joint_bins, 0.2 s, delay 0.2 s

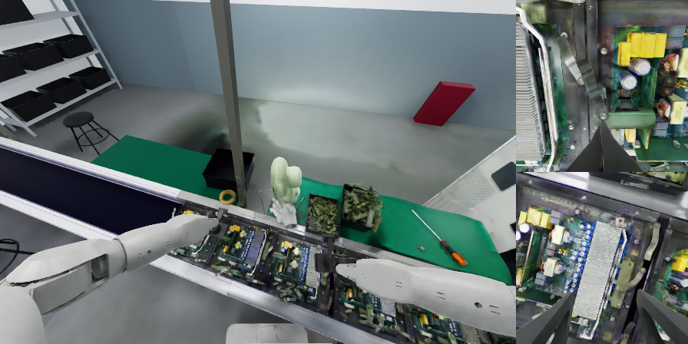R joints -35 -58 90 108 -102 -7 -51, 381 -223 138, 36 0 -93, -3 -100 -1, 59. L joints 45 44 -90 -75 92 39 -23, 529 251 69, 16 -5 -99, -30 -95 0, 0. Torso joints -37. Base. Camera 159 58 968, 66 0 -75, 0 -100 0

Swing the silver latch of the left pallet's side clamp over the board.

128 128 128 129 128 128 128 171 133 122 126 146 121 130 140 0 128 128 128 128
